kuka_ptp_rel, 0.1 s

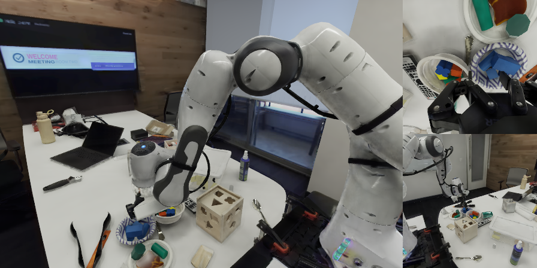R joints 39 52 -9 -106 -21 165 63, 566 319 97, 24 -9 -97, 18 98 -5, 59. Camera -15 572 669, 70 -63 -35, -66 -75 3

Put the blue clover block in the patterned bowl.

PTP_REL {A1 -3.54, A2 -0.34, A3 2.46, A4 -0.45, A5 -0.90, A6 -0.20, A7 -5.18}
GRIP(59.8)
